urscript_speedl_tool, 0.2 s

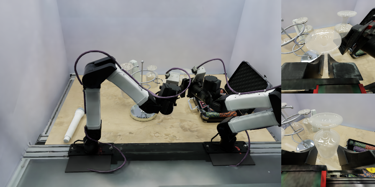R 229 580 995, -43 2 90, 90 0 43, 67. L 141 581 919, 19 8 98, 98 4 -19, 13. Camera 761, 1 53 85, 100 -1 0

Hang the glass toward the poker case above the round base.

speedl(in_tool([0.001, -0.002, 0.000, 0.00, 0.00, 0.00]), a=5) # right
rq_move(95) # right
speedl(in_tool([-0.004, -0.002, 0.001, 0.00, 0.00, -0.01]), a=5) # left
rq_move(255) # left
